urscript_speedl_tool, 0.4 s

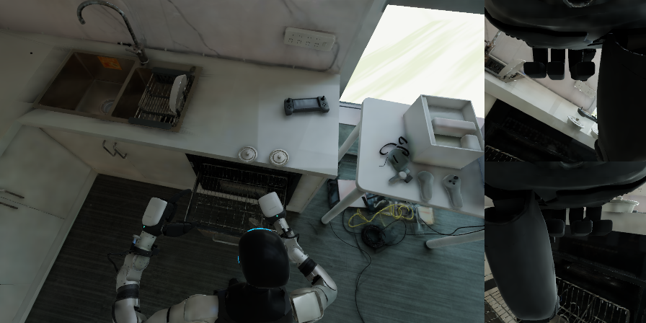R 71 1082 312, -15 85 51, 49 51 -71, 95, tips -7 -54 199, -6 -168 207, 2 -81 117, 27 -85 123, 49 -87 125. L -192 858 237, 84 37 40, 14 56 -81, 105, tips -30 -38 209, -28 -161 211, -24 -74 121, -47 -80 116, -69 -87 113. Camera 996, -1 90 43, 100 1 0

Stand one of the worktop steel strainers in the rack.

speedl(in_tool([0.082, -0.065, -0.066, 0.13, -0.16, 0.70]), a=5) # right
rq_move(0) # right
set_thumb([0.000, 0.000, 0.000]) # right
set_index([0.000, 0.000, 0.000]) # right
set_middle([0.000, 0.000, 0.000]) # right
set_ring([0.000, 0.000, 0.000]) # right
set_little([0.000, 0.000, 0.000]) # right
speedl(in_tool([0.000, 0.000, 0.000, 0.00, 0.00, 0.00]), a=5) # left
rq_move(0) # left
set_thumb([0.000, 0.000, 0.000]) # left
set_index([0.000, 0.000, 0.000]) # left
set_middle([0.000, 0.000, 0.000]) # left
set_ring([0.000, 0.000, 0.000]) # left
set_little([0.000, 0.000, 0.000]) # left
